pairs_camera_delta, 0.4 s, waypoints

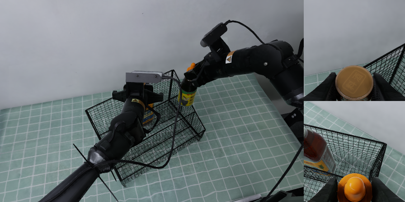R 118 -85 575, -52 2 86, 68 -61 42, 31. L -35 -50 623, 6 -50 86, 100 5 -5, 32. Camera 790, 0 -56 -83

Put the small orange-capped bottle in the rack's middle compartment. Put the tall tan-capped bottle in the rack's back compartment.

R: position x=+0 y=+0 z=+0 rotation rx=-0.1 ry=+0.0 rz=+0.0 grip=-31 | L: position x=-9 y=+6 z=+10 rotation rx=-0.3 ry=-2.2 rz=-1.5 grip=-32
